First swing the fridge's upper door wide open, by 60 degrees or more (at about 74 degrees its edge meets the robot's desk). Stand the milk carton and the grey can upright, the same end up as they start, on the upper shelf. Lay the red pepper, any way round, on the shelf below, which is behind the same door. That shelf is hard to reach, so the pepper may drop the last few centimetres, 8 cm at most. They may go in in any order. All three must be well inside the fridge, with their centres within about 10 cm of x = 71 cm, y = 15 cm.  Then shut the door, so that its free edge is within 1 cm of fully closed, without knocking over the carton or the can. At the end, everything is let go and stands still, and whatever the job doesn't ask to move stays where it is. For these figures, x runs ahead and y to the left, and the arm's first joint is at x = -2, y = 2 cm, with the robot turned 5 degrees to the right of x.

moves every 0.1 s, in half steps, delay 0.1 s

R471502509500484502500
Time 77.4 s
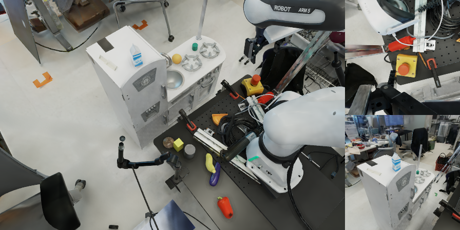C563 R582660387524596483409516463089e602558290

R442506519501470506500
R446506519501472506500
R432506521499466506500
R421506526497460509500
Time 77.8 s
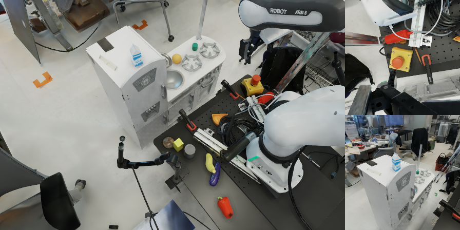C563 R576661389524596487414515451089e603558292

R435504522497468507500
R427504526497466507500
R419506527497460509500
R433504523497468509500
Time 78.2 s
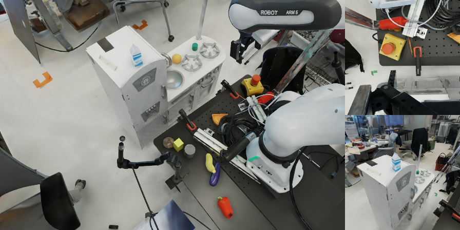C563 R566662392523597492425513436089e603556297

R425506524497466509500
R419508527497460509500
R435506522497468507500
R425506524497466507500
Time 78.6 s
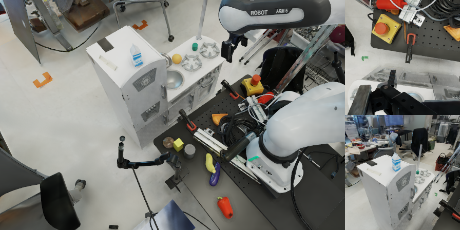C563 R556663395521598496437510423089e601555302

R417508527495460509500
R433506523495468507500
R425508524495466507491
R417510527495460507491
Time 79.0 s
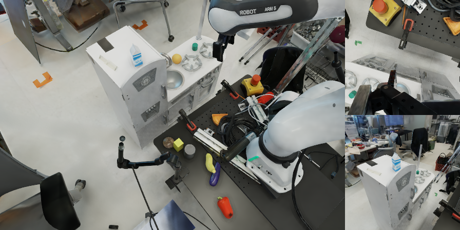C563 R547665398520598498451508413087e598553308

R430508521497468507492
R423510524495466507495
R417512527495460509495
R433508523495468507495
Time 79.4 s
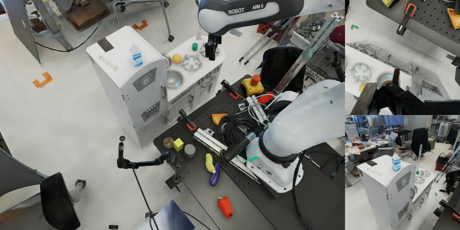C563 R538666401517599501468506405074e594553314

R425510524495466507496
R417512525495460509495
R430508521495468507500
R423512524495464507495
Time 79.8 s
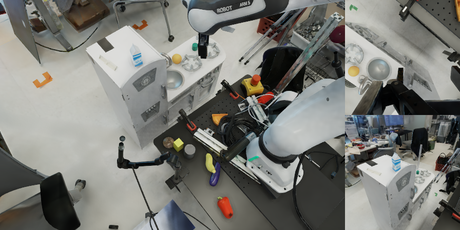C563 R528668404514599502486504401069e590552319

R415514527495460507495
R431510523495468507500
R423514524495466507495
R415516527495460507495
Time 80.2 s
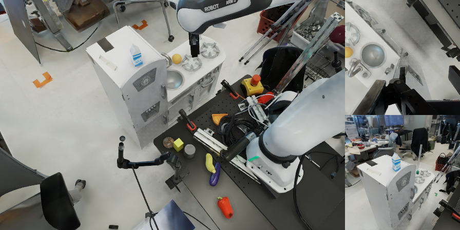C563 R519669407512599503503503400064e584553325

R430512521495468507500
R421514523495466507495
R413516526493460509495
R428512521495468507500
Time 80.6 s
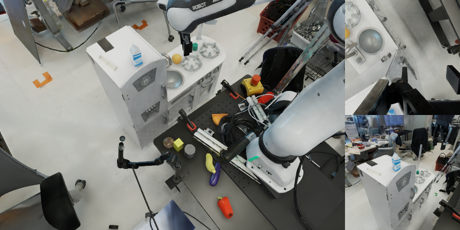C563 R509671410508600504521502402054e579554330

R421514525495464507495
R415516527495460507495
R428512521495468507500
R427514524495468507500
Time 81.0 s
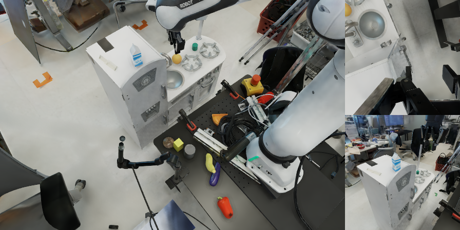C563 R500673413506600503539501408049e573556335

R429516523495468507500
R428514521495468507500
R444512517495478507500
R448510514495480505500
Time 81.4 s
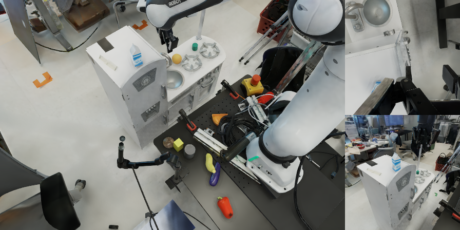C563 R492675416504600503552500415049e568558339

R454508513495482505500
R457506511495484505500
R461506508495486505500
R467504507495488505500
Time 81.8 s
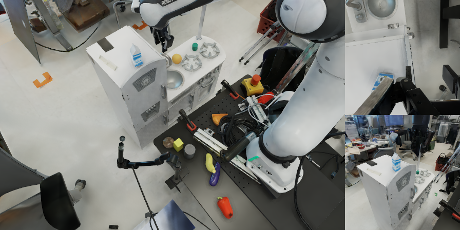C563 R487676417502600502559500419049e565560342

R468504505495488505500
R470504505496488503500
R470504505496488503500
R476502504496492503500
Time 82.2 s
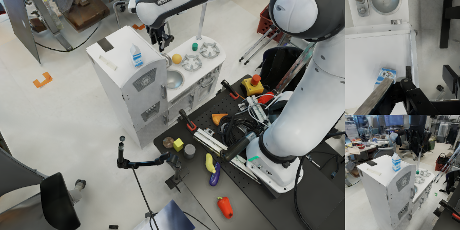C563 R484677418501600502563500423049e563561343

R482500503496494503500
R488500502496496503500
R490498500
R492498499
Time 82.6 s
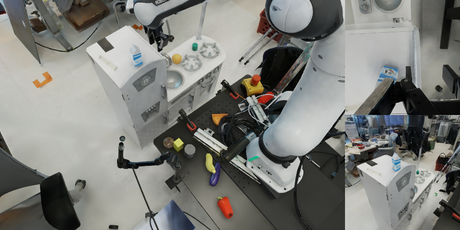C563 R483677419501600502565501424049e562562344

R491498497
R494498499
hold
hold
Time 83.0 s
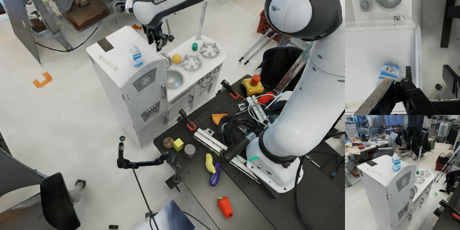C563 R481677419500600501566501424049e562562344

hold
hold
hold
hold
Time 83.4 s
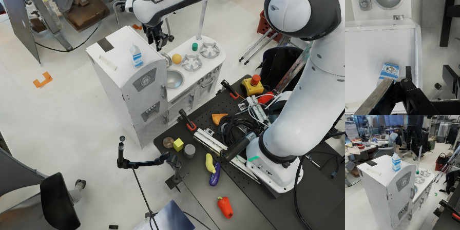C563 R482677419500600500566500424049e562562345

hold
R500530498500500500495
R498560498500500500495
R498578498
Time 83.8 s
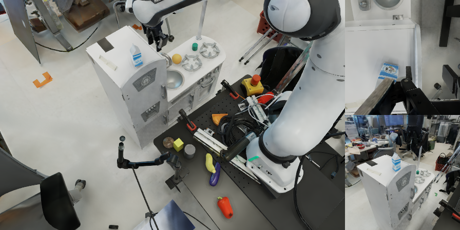C563 R482679418501600499566499425044e561563346

R496592501
R496590503
R496578503
R496562503
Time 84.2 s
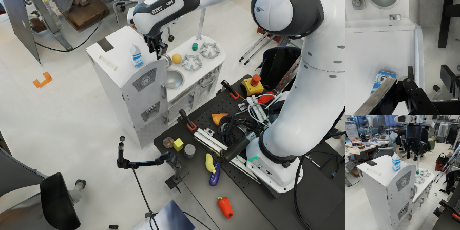C563 R481692418502600498566497425044e557566350

R498550502
R498540502
R500532502
R500522502
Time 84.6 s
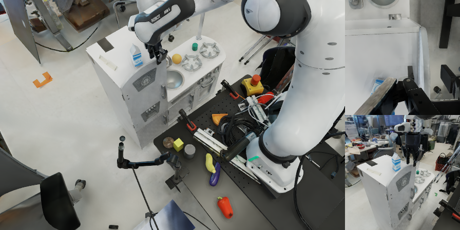C563 R481698418501600498566497425044e555569352

R500518502505502503495
R500518500505502503495
R500520500
R500524500
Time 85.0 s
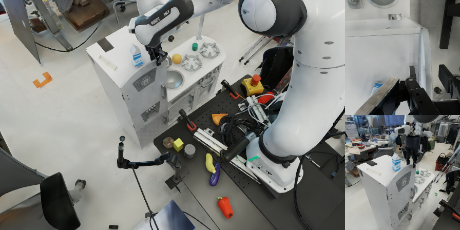C563 R481701418501600498566497425039e554570353

R500524500
R502518500505500503461
R502510500505500503461
R502506500505500503463
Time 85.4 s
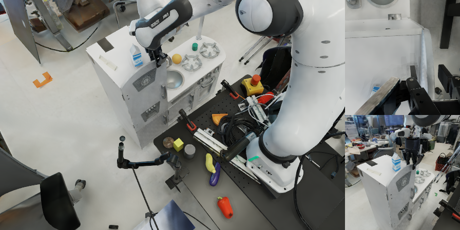C563 R481703418501600497565497424028e553571354

R500502502507500503473
R500502502507500503482
R500502502507500503490
R500502502504500501490
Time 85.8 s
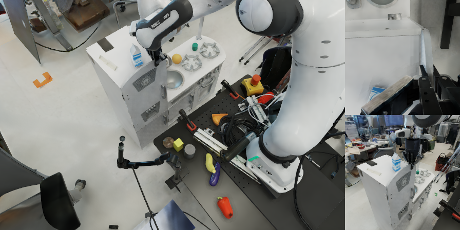C563 R481703418501600498565498424010e553571354

R500502502504500501490
hold
hold
hold
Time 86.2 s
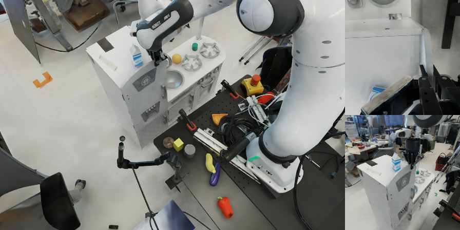C563 R481703418500600499565499424010e553570354

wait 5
R514502484502514500490
R525500464502528500490
R539500439502542500490
R548500420502550498490
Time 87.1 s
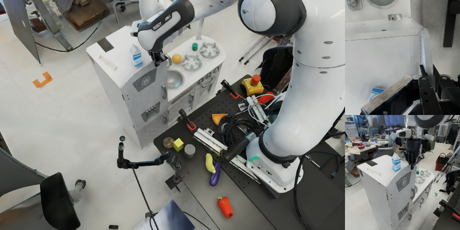C563 R482703416499600499559500419010e555569352

R548500405502556498490
R545500398500558498490
R538500395500558498490
R532500392500556500490
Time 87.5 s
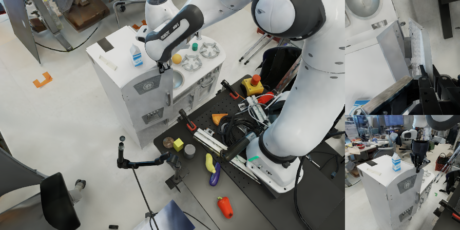C563 R488703405500600500535500406010e558564346

R523500391500556500490
R515502390500556500490
R507502390500556500490
R501502391500556500490
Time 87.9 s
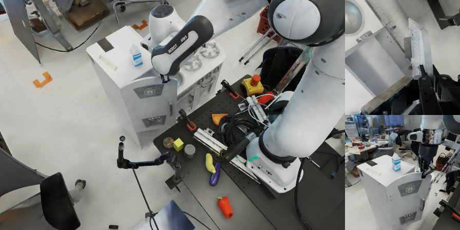C563 R491703391500600500507500400010e562560339

R491502392500554500490
R486502397500552500490
R481502406500548500490
R479502418500542500490
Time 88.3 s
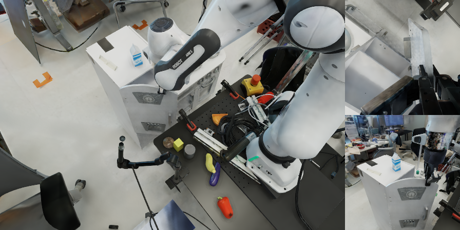C563 R490703377500600500480500402010e564558334

R483502442500530500490
R482502452500524500490
R484502460500522500490
R485502466500518500490
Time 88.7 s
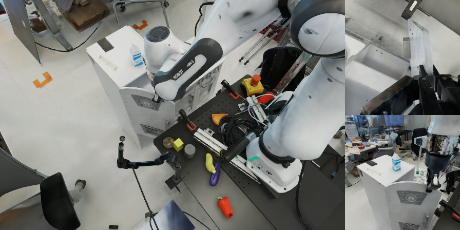C563 R488703369500600499466500406010e564558332

R485502468500518500490
R487502472502516500490
R488502474502514500490
R491502479502512500490
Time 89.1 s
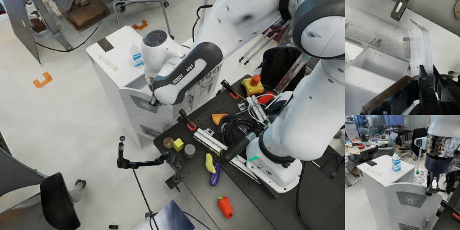C563 R486703366500600499459499409010e563558331

R491502481502510500490
R491502479502510500490
R491502481502510500490
R494502485502508500529
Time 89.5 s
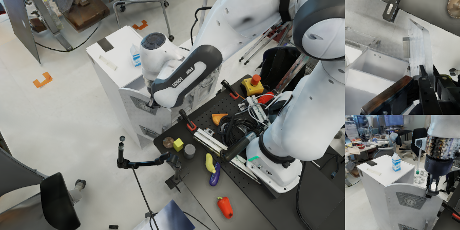C563 R485703363500600499454499411010e563558330

R496502490502504500529
R497502492502502500528
R499502494502502498519
R501502496502502498511
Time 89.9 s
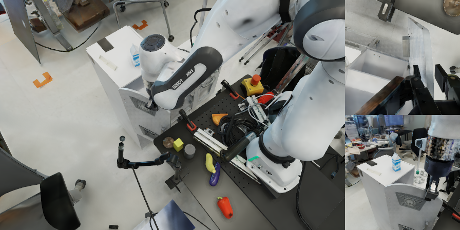C563 R484703363499600500453499412036e563558330

hold
hold
R503500504
R503500504
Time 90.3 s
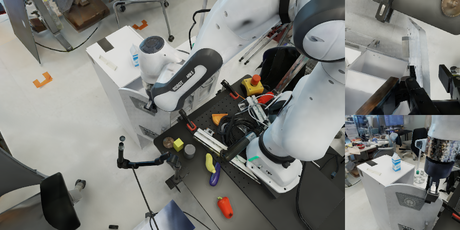C563 R484703362500600500452500412039e563558330

R503500504
R503500504
hold
hold
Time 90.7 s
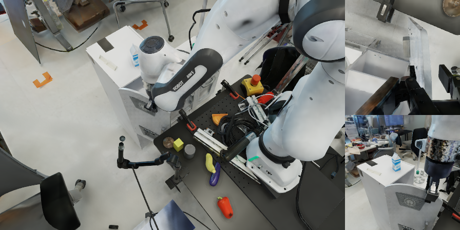C563 R484704362500600500452500412039e563558330

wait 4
R502476502
R503452504500498502500
R505416519504492510500
R509384533507484517500
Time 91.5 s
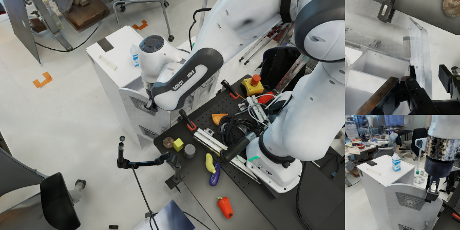C563 R484701363499600501453500412039e566557328

R520376552508476527500
R534382560510472535500
R542404562506470540500
R540422563507468545500
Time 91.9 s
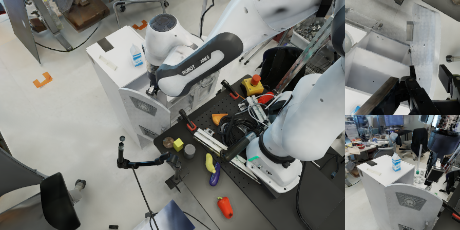C563 R485685372485599504464499407039e578554325

R534440562505468544500
R527452557505470544500
R516464552503472542500
R508470551502472540500
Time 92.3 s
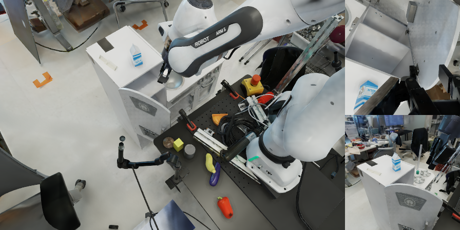C563 R489678382465594501479493402039e588553324

R500478555502472538508
R495482559502474538508
R486484567500474538513
R481488574500472540506
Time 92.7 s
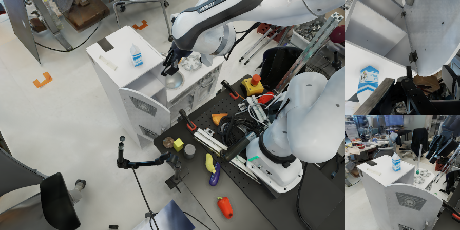C563 R491676389449586494493489401048e590553328

R473496587501470542512
R469504598503470542506
R462514607503470544512
R459524614505470544506
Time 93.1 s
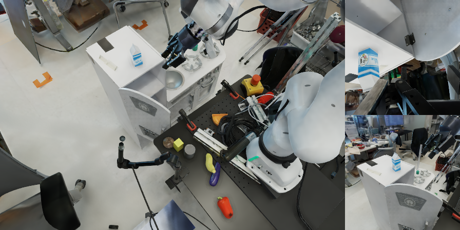C563 R489675398433571481511485402061e581555334

R458536620506472541512
R459546624506474541507
R465544599507480529506
R464548593507482529505
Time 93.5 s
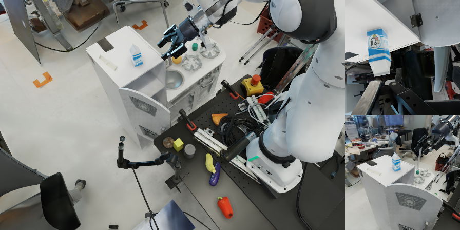C563 R486677412422556471527488404073e562562343

R458544583505484530505
R458536579505484532500
R463534577505488530500
R468530570504490526500
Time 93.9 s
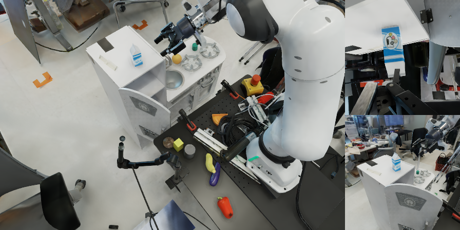C563 R482682420419547464536492407079e550572353

R471524559504494524500
R472518551503494522500
R475512544503496520500
R478510542503498518500
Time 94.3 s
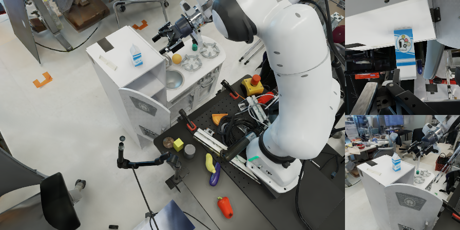C563 R480685425418541460541495409079e546580361

R480508540503500518500
R480506538503500518500
R481506535503500518500
R483504531502500516500
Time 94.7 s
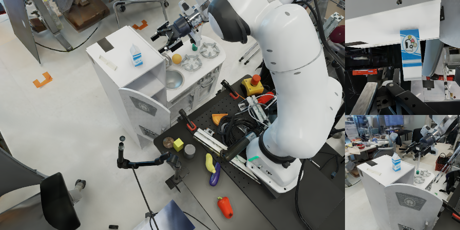C563 R479687428417537459543496410079e545584364

R486502526504502514500
R488500524504504512500
R489498520504504512500
R489496520504504512500
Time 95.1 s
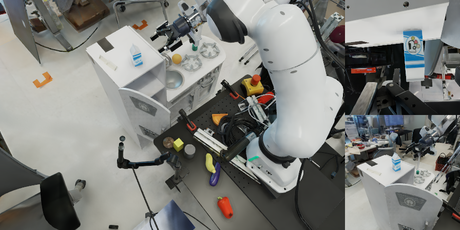C563 R478687429417537458544496410079e545586366

R489498518504504512500
R492500515502504510500
R496502511501502506500
R499502506
